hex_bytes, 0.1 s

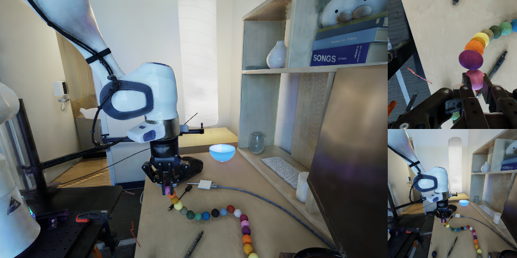R -85 319 471, 0 100 -1, 100 0 -5, 18. Camera 456, -1 28 96, 100 3 0

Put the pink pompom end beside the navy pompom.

7DC7A886D800800800FFF
